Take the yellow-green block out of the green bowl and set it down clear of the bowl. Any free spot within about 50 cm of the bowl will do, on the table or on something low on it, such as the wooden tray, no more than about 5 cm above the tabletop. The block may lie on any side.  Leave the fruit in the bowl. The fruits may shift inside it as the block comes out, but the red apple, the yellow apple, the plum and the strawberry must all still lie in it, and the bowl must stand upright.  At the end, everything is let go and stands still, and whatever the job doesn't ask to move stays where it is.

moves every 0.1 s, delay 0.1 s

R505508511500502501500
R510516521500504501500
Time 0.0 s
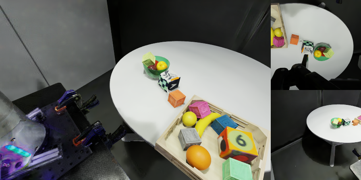C543 R482496334511595529428487568088e370455261

R515524532500506502500
R517529539500508503500
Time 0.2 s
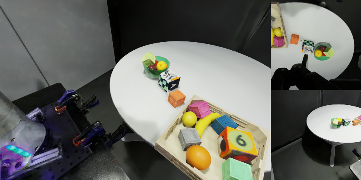C543 R483498336511595529429487569088e371454261

R518531543500509504500
R514524535500508503500
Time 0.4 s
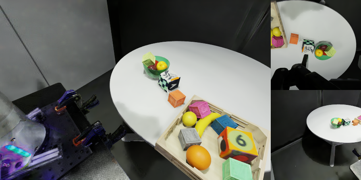C543 R486503341511595529432486572088e374451264

R514523534501509504500
R514523535501510504500
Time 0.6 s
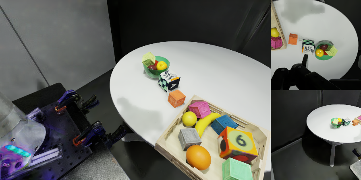C543 R488507346511595528435486574088e377448266

R516525538501511504500
R512521532501509503500
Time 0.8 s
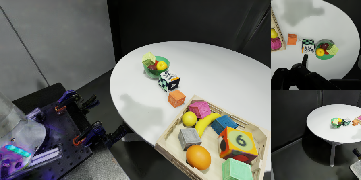C543 R490510350511595528438484577088e380445269

R513523533501510504500
R514525534501512504500
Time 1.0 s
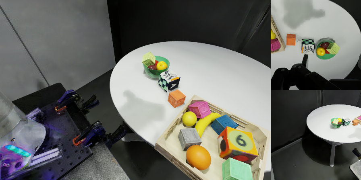C543 R492514355511595528442483580088e384443272

R516527537501513504500
R513523532501511504500
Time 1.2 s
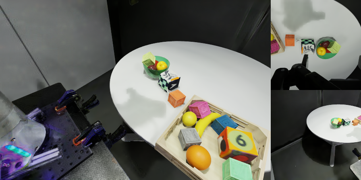C543 R494517359511595528447482583088e387440275

R513524533501511504500
R514525534501512504500
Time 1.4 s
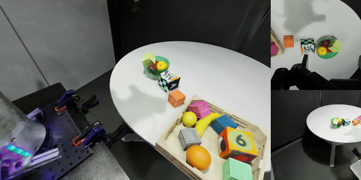C543 R496521363511595528451481585088e391438279

R517526538501514505500
R514521533501511504500
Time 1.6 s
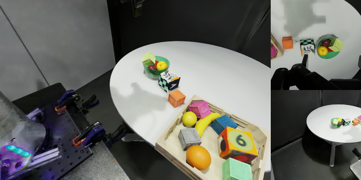C543 R497525367511595528457479588088e394437282

R516523534501512505500
R517525536501513505500
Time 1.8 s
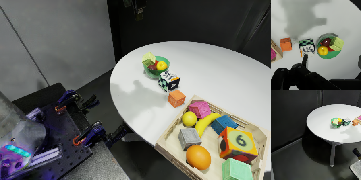C543 R499529371511596527462479590088e398435286

R518528539501514505500
R515523533501511504500
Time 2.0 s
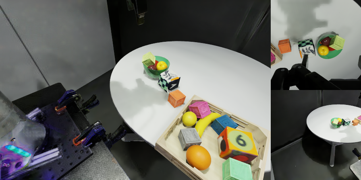C543 R501533375511596527468477592088e402434290

R515525534501511504500
R516527535501512504500
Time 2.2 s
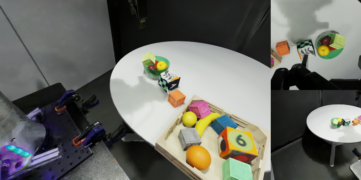C543 R503537379510596527473477594088e407434295

R517529538501514505500
R514524533501512504500
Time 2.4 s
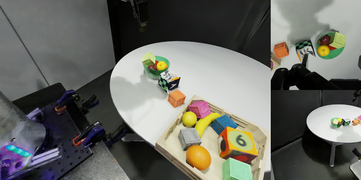C543 R504541383510596526479476595088e411433299

R515527534501511504500
R516529534501512504500
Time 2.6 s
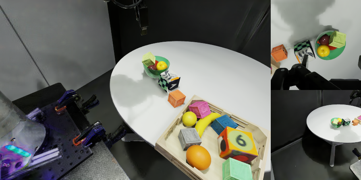C543 R506545387510596526485476596088e415434303

R516533537501513505500
R514527531501511504500
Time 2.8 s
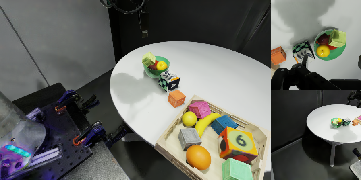C543 R508549391510596526490475596088e419434308

R514530532501510504492
R514532532502510504492
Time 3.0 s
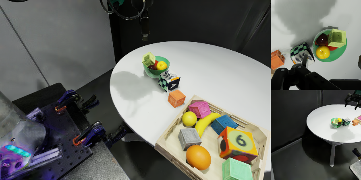C543 R510554394510596525496475597087e424435312

R515536535502511504494
R512529530502509503500
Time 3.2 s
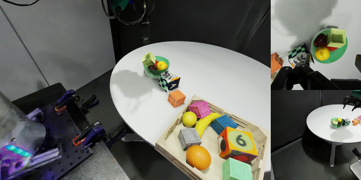C543 R511558398509596525500475597080e427437316

R512533530501508503495
R512535529501508503495
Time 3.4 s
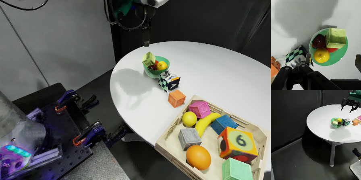C543 R512563401509596525505474597080e431439320

R512535529501508502500
R511532526501507502500
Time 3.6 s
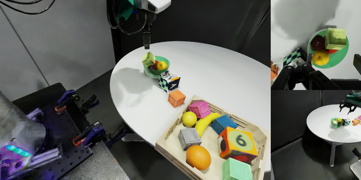C543 R514568404509596525508475596075e435441324

R510529524501505502500
R508524521501504501500
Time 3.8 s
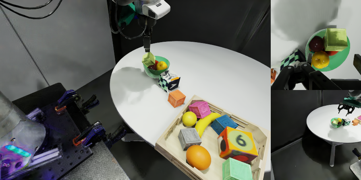C543 R515573407509597524511475596075e438444328

R507520518502503501500
R506516516
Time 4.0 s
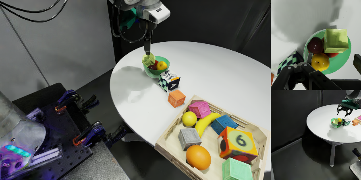C543 R516577408509597524512475596075e440446331

R504513514
R504509511
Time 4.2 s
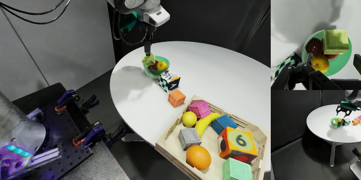C543 R516580410508597525513474596075e442447332

R504508510
R504508509
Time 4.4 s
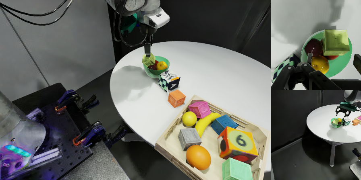C543 R516581411508597525513474596075e443448334

R503509509
R503509509
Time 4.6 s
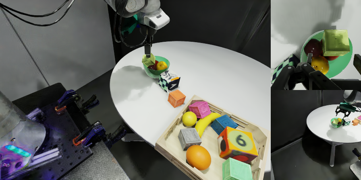C543 R517582411509597525513474596075e443449334

R503507509
R503504508
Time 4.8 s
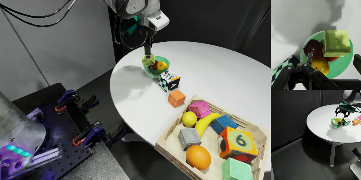C543 R517584411509597525513474596075e444450335

R503502507
R502500506
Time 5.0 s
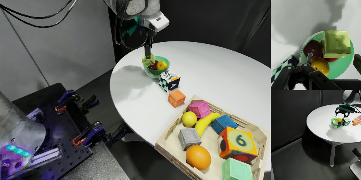C543 R517584412508597525514474596075e444450335

R502499506
R502500505
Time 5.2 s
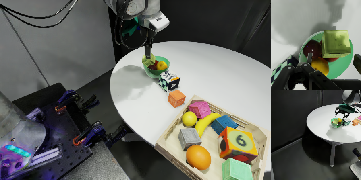C543 R517584412508596525514474596075e445450336

R501500503
hold
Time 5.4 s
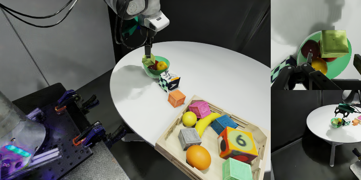C543 R517584413509596526514473595075e445451336

hold
hold
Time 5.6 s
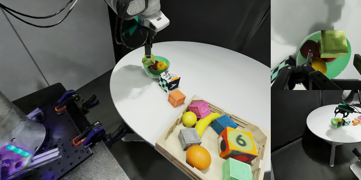C543 R517584414508596526514473595075e445451336

hold
hold
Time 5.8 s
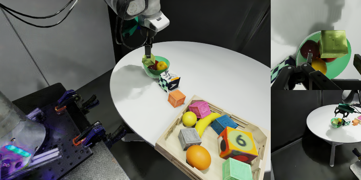C543 R517584414508596526514473595075e445451336

R500502501
R500505502
R500507504
R500509505
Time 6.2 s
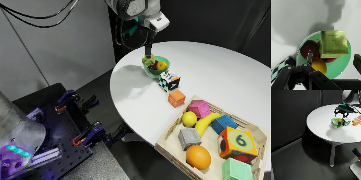C543 R517585414508596526514473595075e445451336

R500509506
R500508506
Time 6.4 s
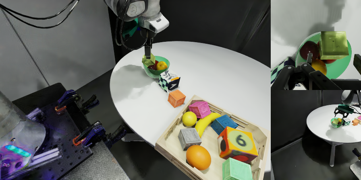C543 R517586414508596526514473595075e446452337

R501508506500499499500
R501508505
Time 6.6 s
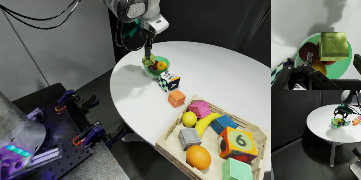C543 R517587415508596526513473595075e446453338

R501509505
R501510505
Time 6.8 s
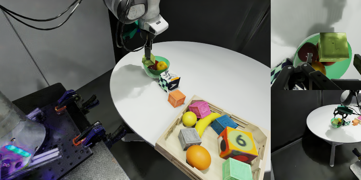C543 R517588416509596526513473595075e447453338

R501510505
R501510506
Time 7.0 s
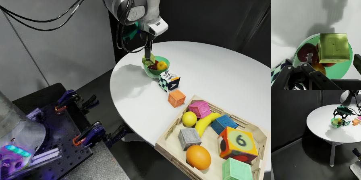C543 R517590416509596526513473596075e447454339

R501510506
R500509505
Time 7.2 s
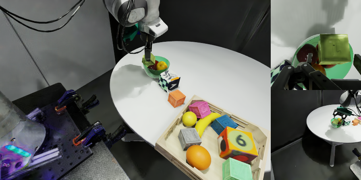C543 R517591417509596526513473596075e448455340

R500509505
R501509505
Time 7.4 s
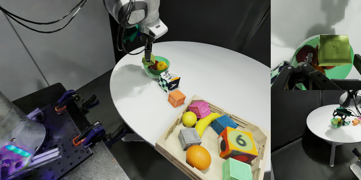C543 R517592417509596526513473596075e449456341

R501509505
R501509505
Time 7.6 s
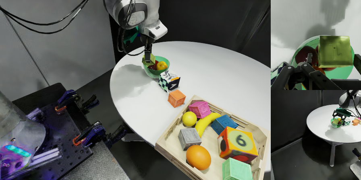C543 R517594417509596526513473596075e449457341

R501508504
R501507504
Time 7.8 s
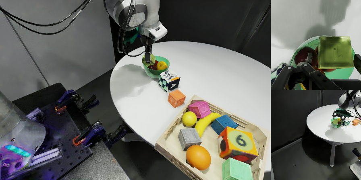C543 R518595418509596526513473596075e450458342

R501505503
R500503503
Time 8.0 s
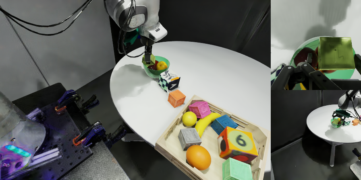C543 R518596418509596526513473596075e450458342

R500501502
hold
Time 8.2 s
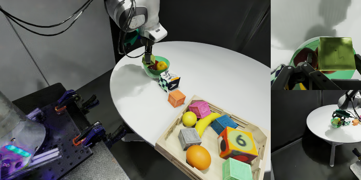C543 R518597418509596526513473596075e451459343

hold
hold
R499500501500500500460
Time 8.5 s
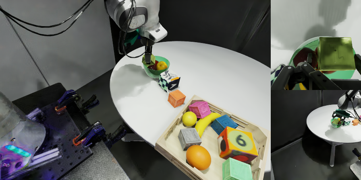C543 R518596419509596526513473596075e451459343

R499500501500500500460
R499500501500500500460
